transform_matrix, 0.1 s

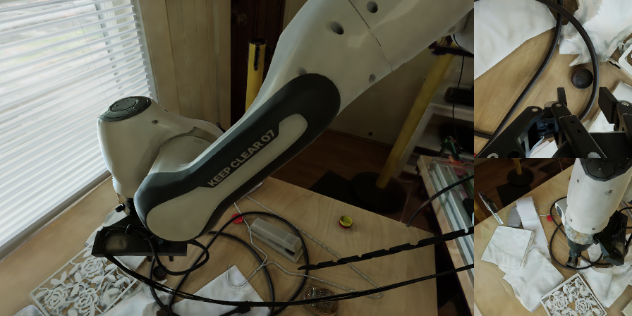R 699 219 77, 2 3 -100, 95 30 2, 40. Camera 472 479 600, 19 -74 -64, -97 -26 1
matrix: -0.299 0.954 0.016 0.699 0.954 0.299 0.027 0.219 0.021 0.024 -1.000 0.077; gripper: 0.040

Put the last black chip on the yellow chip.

matrix: -0.281 0.960 -0.001 0.710 0.960 0.281 -0.005 0.221 -0.004 -0.002 -1.000 0.076
